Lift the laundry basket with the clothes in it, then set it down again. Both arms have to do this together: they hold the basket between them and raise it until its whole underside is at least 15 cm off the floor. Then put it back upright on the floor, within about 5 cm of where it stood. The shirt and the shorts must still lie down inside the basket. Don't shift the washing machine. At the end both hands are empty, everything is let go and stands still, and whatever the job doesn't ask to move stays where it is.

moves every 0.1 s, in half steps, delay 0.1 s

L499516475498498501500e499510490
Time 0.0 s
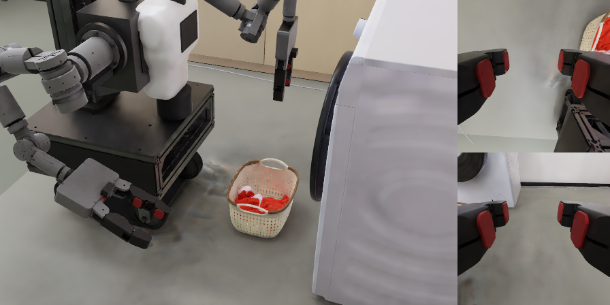C535 R445769541587539468466499406106e318677613 L552759734498600502467502406106e528694773

L490558402491496503500e492534458
L477602328482492504500e481560428
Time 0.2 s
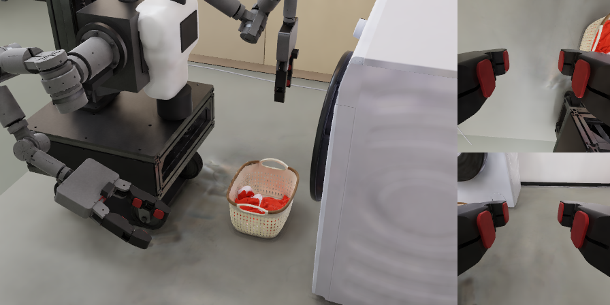C535 R445769541587539468466499406106e318677613 L552764727498600500469500405106e527697769

L462624282478490504500e468572410
L449620274478492504500e459570404
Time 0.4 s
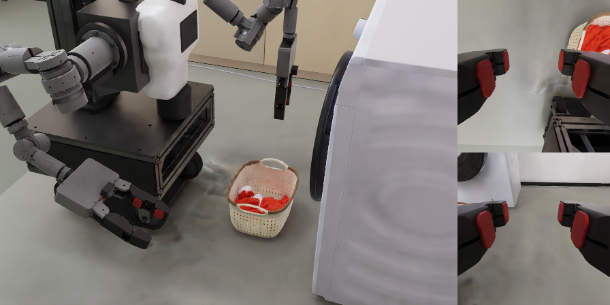C535 R445769541587539468466499406106e318677613 L549777704497600493473492404106e524704761

L445596303481494500500e458556417
L458558371487498500500e469536448
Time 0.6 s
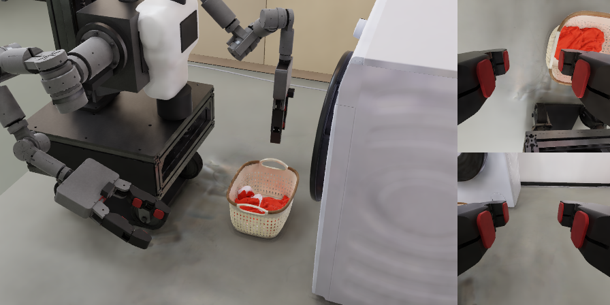C535 R445769541587539468466499406106e318677613 L543788683497599485476485404106e520710753

L478520444494500500500e486514478
L495502485
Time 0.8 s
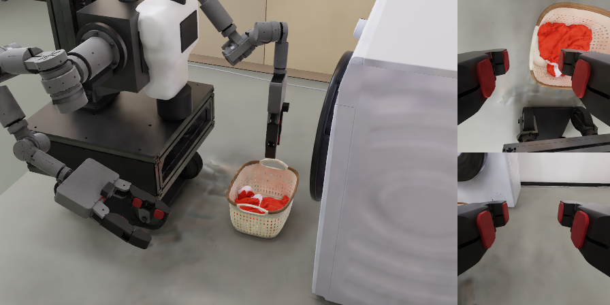C535 R445769541587539468466499406106e318677613 L540791677496599483476483404106e518712750

L495500493
L495500491
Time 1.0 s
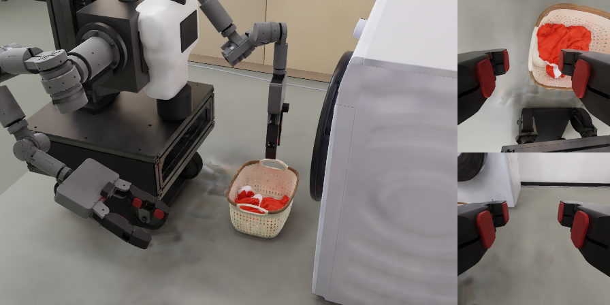C535 R445769541587539468466499406106e318677613 L541791677497599483476483404106e518713749

L495498491
L493498492
L496500495
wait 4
R502502499e500504500
R508506493502502499500e501512496
R518510485504504499500e499524492
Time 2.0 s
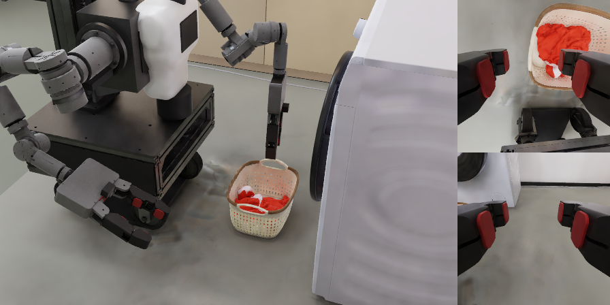C535 R445770540586539468465500406106e318678613 L541791677497599483476483404106e518713749

R528518477508508497500e502538489
R538522476509508497500e503550486
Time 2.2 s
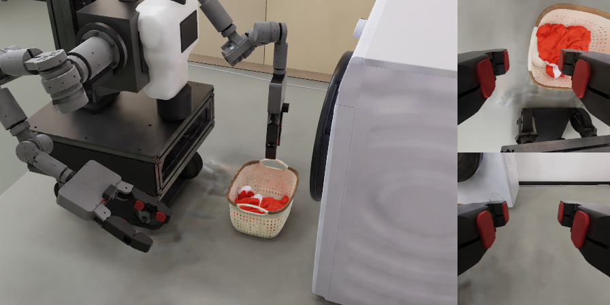C535 R448772537586539466462503407106e318682612 L541791677497599483476483404106e518713749

R548526474511508496500e506560481
R559528475513510495500e511570477
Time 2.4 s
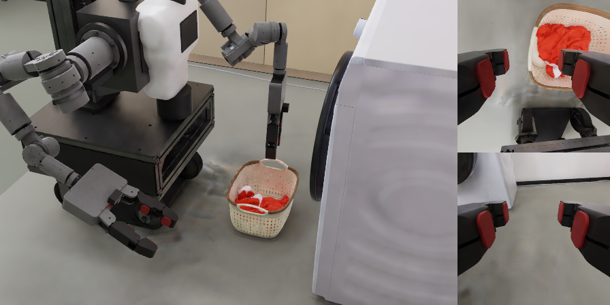C535 R453775535585539465460507409106e319688610 L541791677497599483476483404106e518713749

R567532478515508495500e516576473
R576534486520506495500e523584469
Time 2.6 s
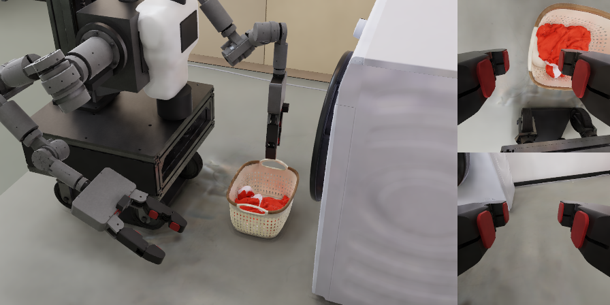C535 R460778533585540465457513411106e320696607 L541791677497599483476483404106e518713749

R587532494522506496500e530586464
R596530506520502497500e537588461
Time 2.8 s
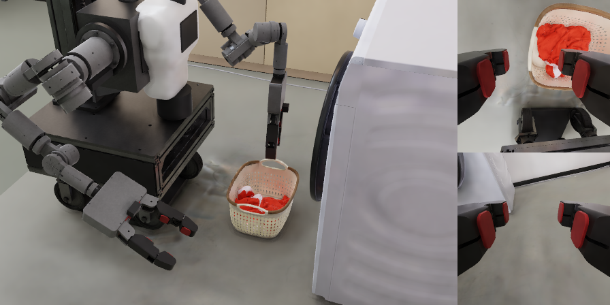C535 R469782532584542466455521413106e323705603 L541791677497599483476483404106e518713749

R600528519523498498500e545588454
R605522533523496500500e553586451
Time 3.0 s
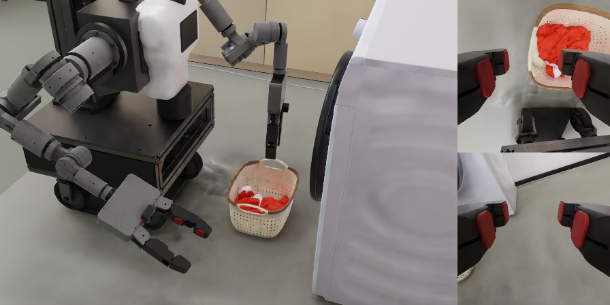C535 R479785533585544470455528415106e328714599 L541791677497599483476483404106e518713749

R609520548524492502500e562584448
R607512555520488503500e570580445
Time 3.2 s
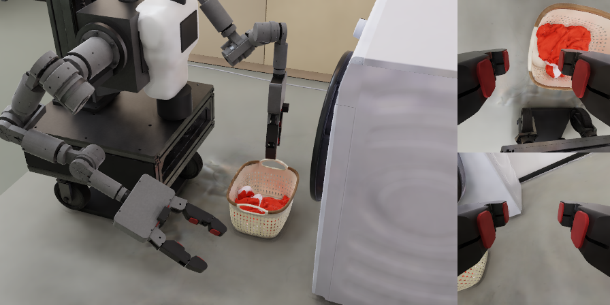C535 R491787539585547477458536417106e334723593 L541791677497599483476483404106e518713749

R601506568519484506500e575572443
R593498577517482507500e581564441
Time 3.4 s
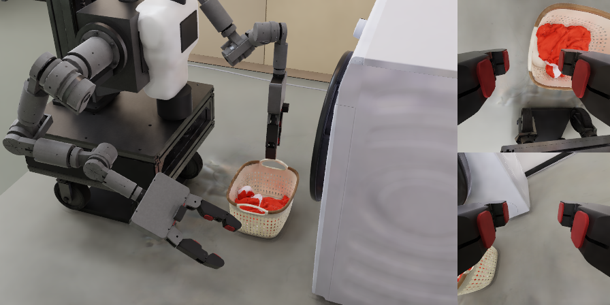C535 R502788546585550485462541417106e342731587 L541791677497599483476483404106e518713749

R582494581514480510500e585554440
R569492580510478511500e589546439
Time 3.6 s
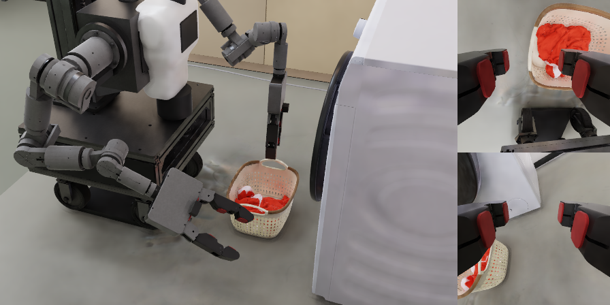C535 R511788555584553495467544417106e351737581 L541791677497599483476483404106e518713749

R554490574507478513500e587536441
R539490569503478514500e588528443
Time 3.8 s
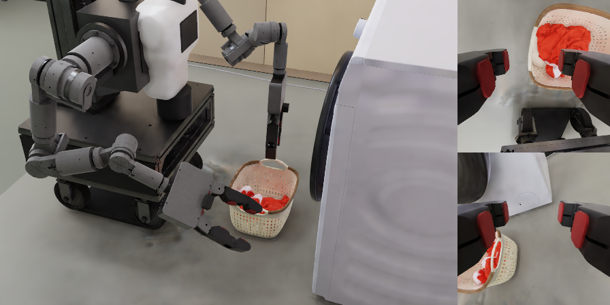C535 R517787564582557503472545416106e361741575 L541791677497599483476483404106e518713749

R526492561499478515500e584518444
R514494550495478515500e580510446
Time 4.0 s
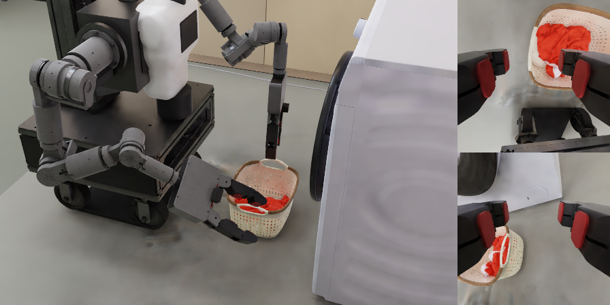C535 R520786571578562510476544413106e370744569 L541791677497599483476483404106e518713749

R505494537493480515500e574504450
R498494524490484514500e571500455
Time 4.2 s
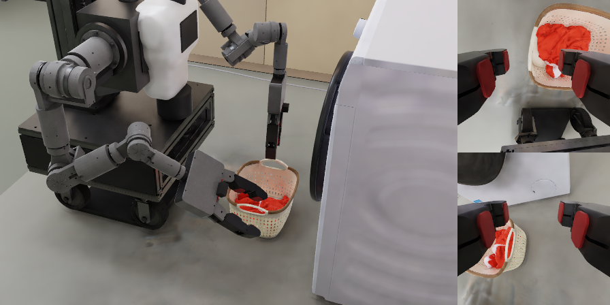C535 R520785575573566514481541411106e378744563 L541791677497599483476483404106e518713749

R492496513490486514500e560496459
R487498507492488513500e555492463
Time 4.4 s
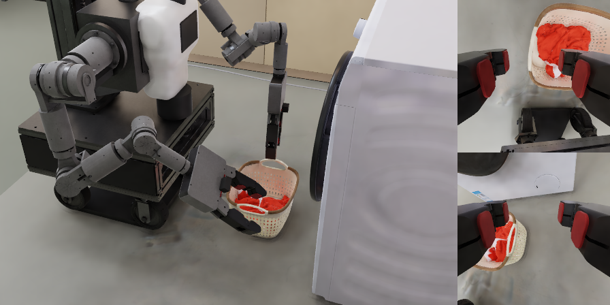C535 R519785578569571516484536408106e385744559 L541791677497599483476483404106e518713749

R487498500491490510500e542492470
R490498497492492507500e534492477
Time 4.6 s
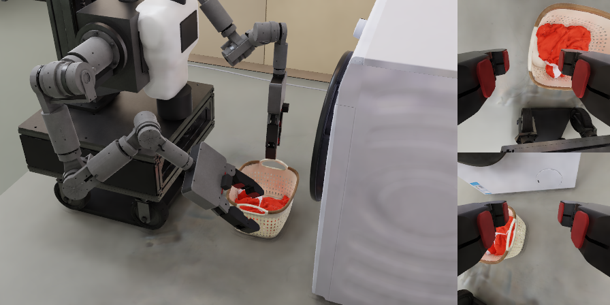C535 R518785577566574516486533407106e389743556 L541791677497599483476483404106e518713749

R492498496494494506500e526494484
R495498498495496504500e518496491
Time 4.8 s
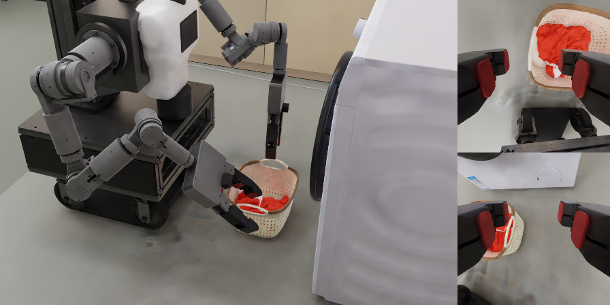C535 R517784577563576516488530406106e392742554 L541791677497599483476483404106e518713749

R499500498e505498496
hold
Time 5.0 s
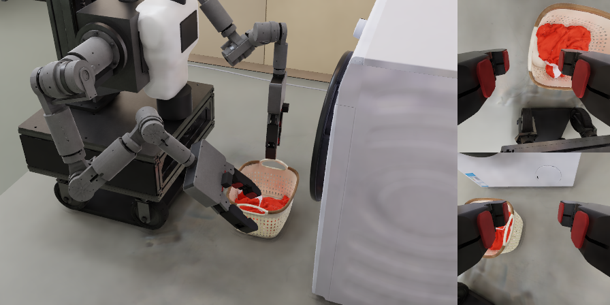C535 R517784577563576516488529405106e393742553 L541791677497599483476483404106e518713749

hold
hold
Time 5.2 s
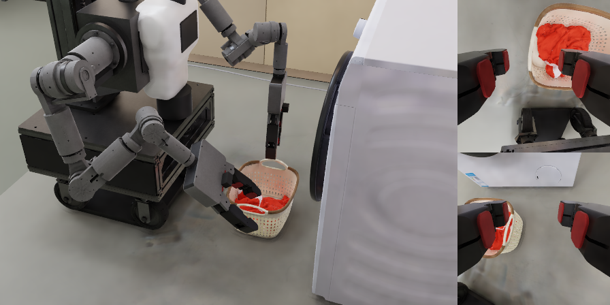C535 R517784577563576516488529405106e394742553 L541791677497599483476483404106e518713749

hold
R502504512503500503500e510498499
R509514550508496510500e541492496
R515524590511490519500e580482493
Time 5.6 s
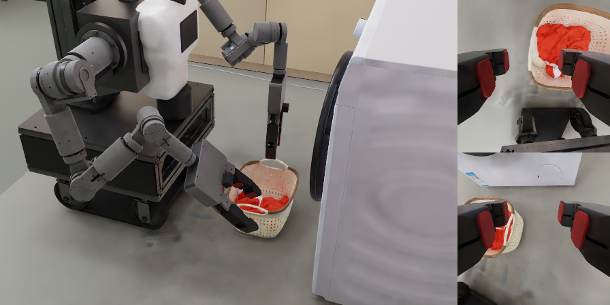C535 R517786581560578518488531406106e398741552 L541791677497599483476483404106e518713749

R514526610511488526500e609468491
R503522603510488533500e624452490
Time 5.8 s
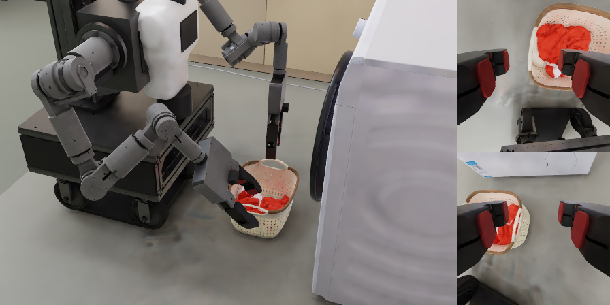C535 R519789593551583524489534407106e409738551 L541791677497599483476483404106e518713749

R492518579503492537500e629436492
R486508550496498536500e619426494
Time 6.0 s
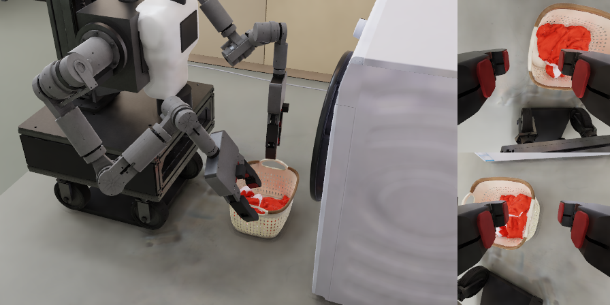C535 R518792602538589527487534407106e422731551 L541791677497599483476483404106e518713749

R484498521492502531500e599426497
R486494503492504524500e574436499
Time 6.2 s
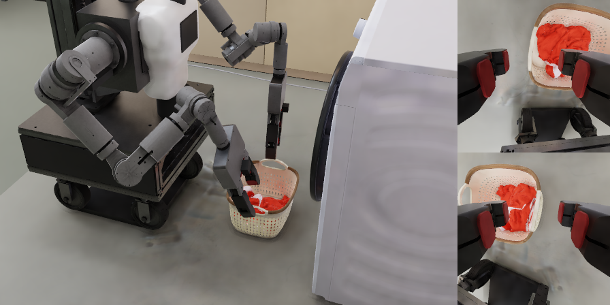C535 R516792604527593524482529406106e433724550 L541791677497599483476483404106e518713749

R492492496492502513500e543458502
R497494497e517484500
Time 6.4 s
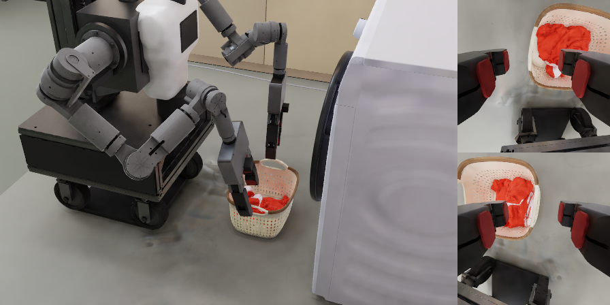C535 R515791604522595521480525405106e438719550 L541791677497599483476483404106e518713749

hold
hold
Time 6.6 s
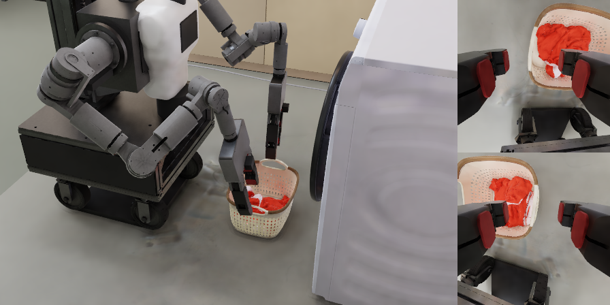C535 R515791604522595521480525405106e439718550 L541791677497599483476483404106e518713749

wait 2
R504512505 L502510499500504500500
R507522508501502502500 L503522497501506502500
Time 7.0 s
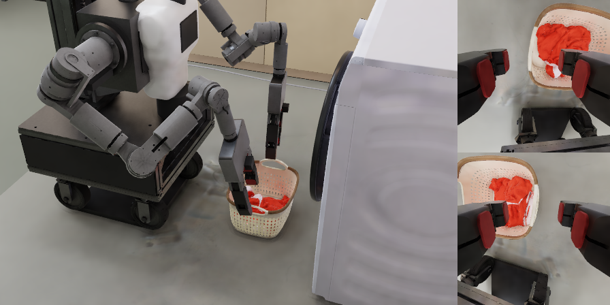C535 R515792604522596520480525405106e439718551 L541792676497598483475483405106e518713749

R508524510 L503526497499506503500
R506524511 L503526497498504501500
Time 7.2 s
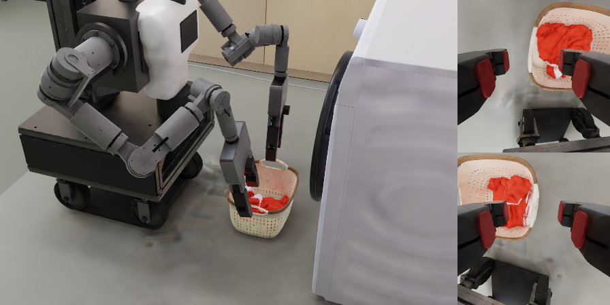C535 R516795605521596520478525406106e439719551 L541794676495598483473483405106e518713749

R505518507502502499500 L502518495
R505516507 L501516497500504500500
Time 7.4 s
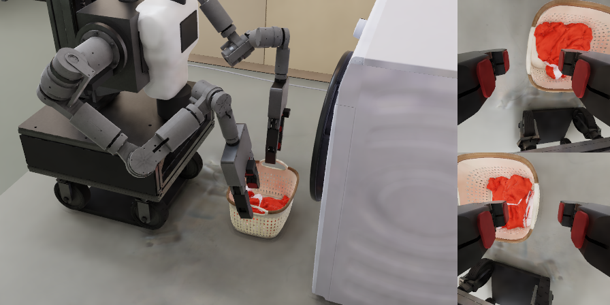C535 R516797606521595521478525406106e438719552 L541797675495598482472482406106e517713750

R505518509 L501520497
R506520504 L501520497500504500500
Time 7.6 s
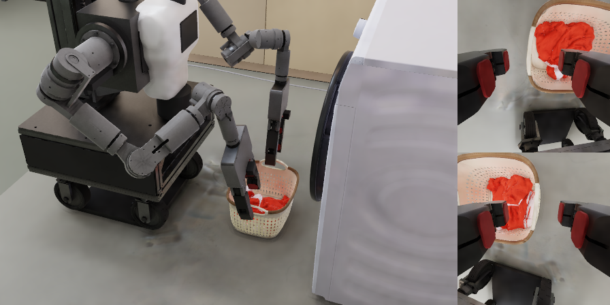C535 R517799606521595521478526406106e438720552 L541798675495598482471482406106e517714750

R505518507 L501518497
R504516505 L501514497
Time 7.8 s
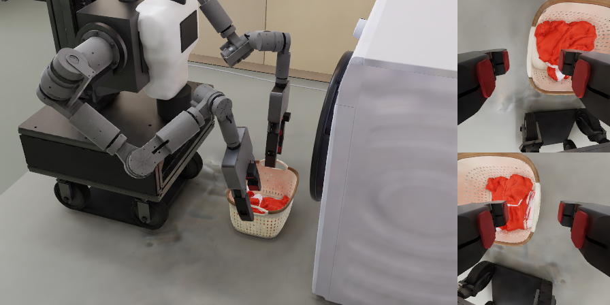C535 R517801607521595521477526406106e438720553 L542800675495598483470482406106e517714750

R504514505 L501514497500502500500
R504510505 L501512497
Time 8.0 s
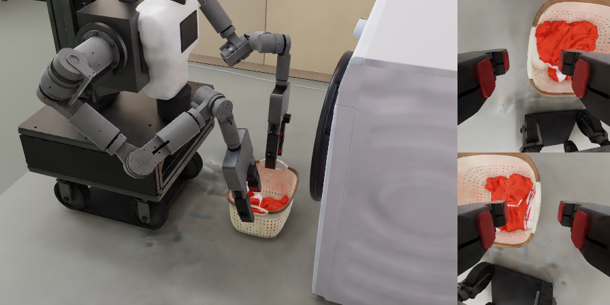C535 R518802607521595521477526406106e438721554 L542802675495598483469482407106e517715750

R503508503 L499510498
R503510503 L499510498
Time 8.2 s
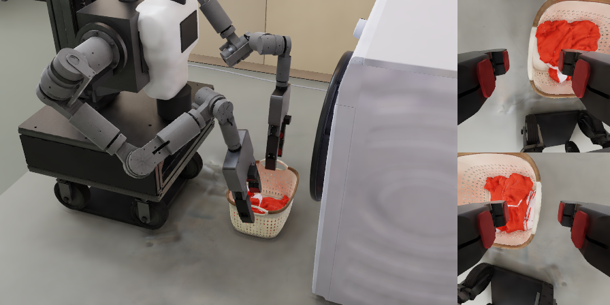C535 R518803608521595521478526406106e437721554 L542803674495598483469482407106e516715750

R503510501 L499510498
R503508501 L500508500
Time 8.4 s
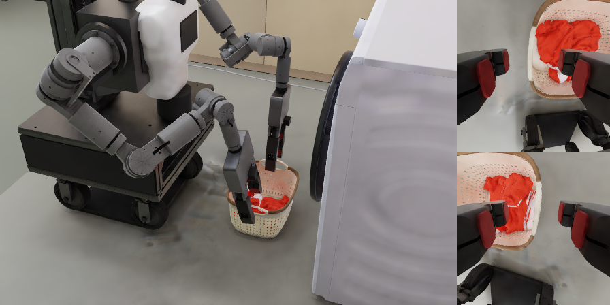C535 R518804608521595521478526406106e437721554 L542804674495598483469482407106e516715750

R503508503 L499508498
R503508503 L499508498
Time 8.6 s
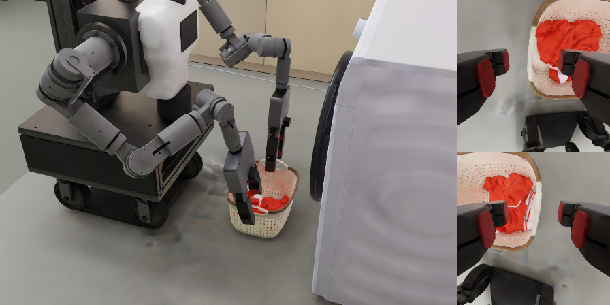C535 R519805608521595521477526406106e437721554 L542805674495598483469482407106e516715750

R501506502 L499506498
R502506499 L500506500
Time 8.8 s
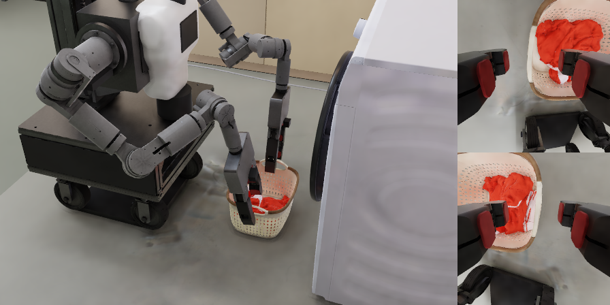C535 R519806609521595521477526406106e437722555 L542806674495598483469482407106e516716750

R503506501 L500504500
R501504502 L499504498
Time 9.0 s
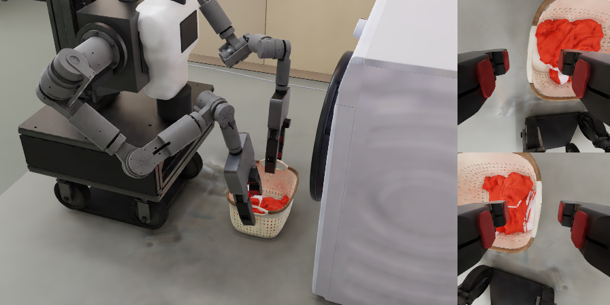C535 R519806608521595521477526406106e437722555 L542806674494598483469482407106e516716750

R501504502 L499504498
R501504502 L500504500
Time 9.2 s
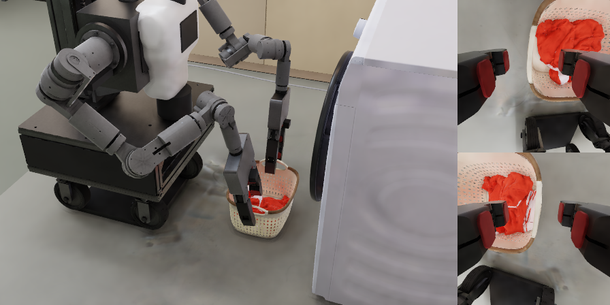C535 R519807609521595521478526406106e437722555 L542806674495598483469482407106e516716750

R503504501 L500506500
R503504501 L502506499
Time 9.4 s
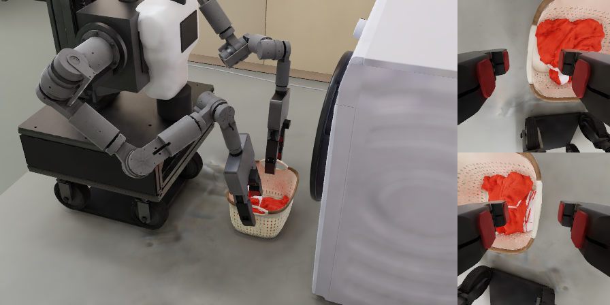C535 R519807609521595521477526406106e437722555 L542807674495598483469482407106e515716750

R503504501e501496491 L500504500
R501504502e501496491 L499504498
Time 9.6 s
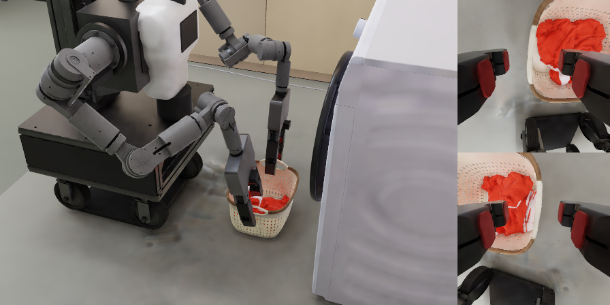C535 R519808610521595521478526406106e437722555 L542808674494598483469482407106e515716750

R501504502 L499504498
R502504499 L500504500
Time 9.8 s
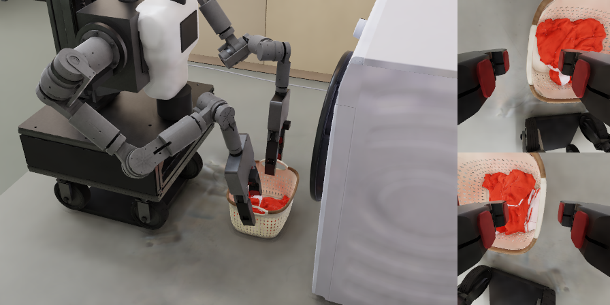C535 R519808610521595521479526406106e437721555 L542808674495598483469482407106e515716750

R502504499 L500504500
hold
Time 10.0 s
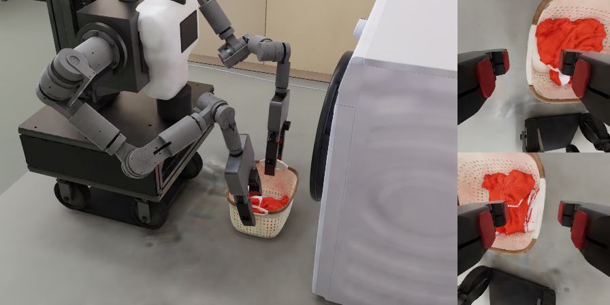C535 R519809610521595521478526406106e437721555 L542808674494598483469482407106e515717750

hold
hold
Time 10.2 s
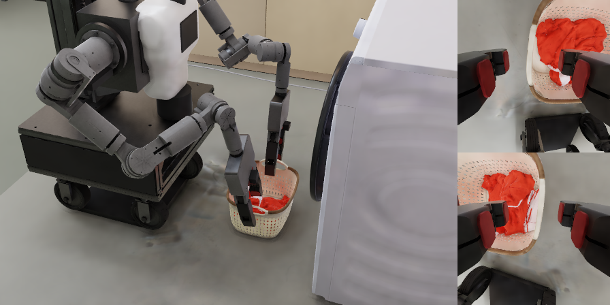C535 R519809610521595521478526406106e437721555 L542808674495598483469482407106e515717750

hold
R500500500500500500460
R500500500500502500460
R500500500500500500460
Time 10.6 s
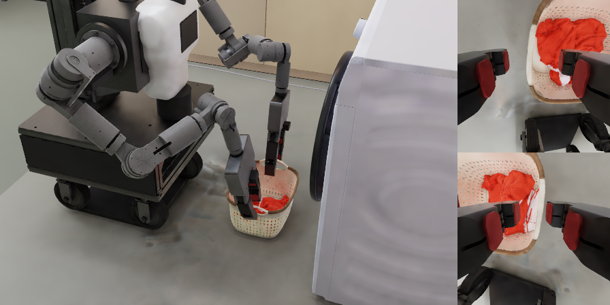C535 R519809610521595521478526406056e437721555 L542808674494598483469482407106e515717750

R500502500500500500460
R500500500500500500496
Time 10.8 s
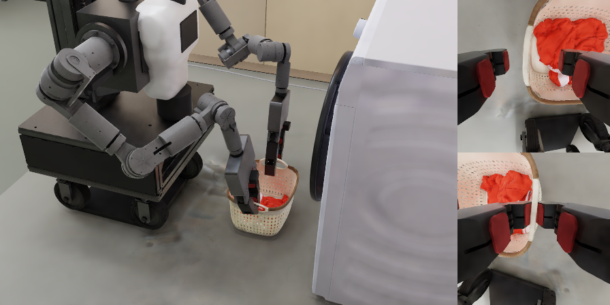C535 R519809610521595521478526406015e437721555 L542808674495598483469482407106e515717750

R500500500500500500492
hold
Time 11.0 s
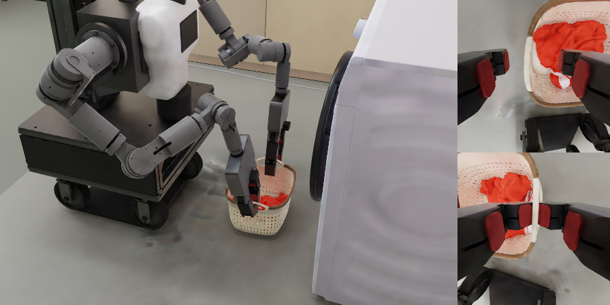C535 R519809610521596521478525406002e437721555 L542808674495598483469482407106e515717750

hold
hold
